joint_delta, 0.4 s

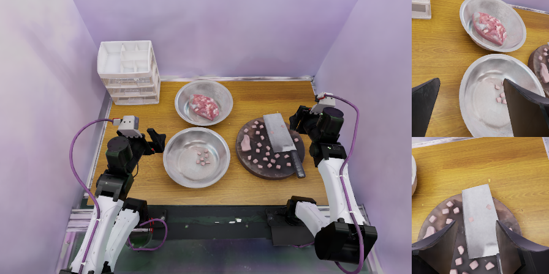R joints -8 54 46 -14 -7 5, 328 -323 238, 93 0 -38, -5 -99 -13, 50. L joints -11 30 36 -19 4 -17, 251 236 248, 94 -25 -25, -17 -94 30, 86. Camera -169 45 965, 50 -1 -87, -1 -100 0

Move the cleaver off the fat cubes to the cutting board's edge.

R423435383528414416501
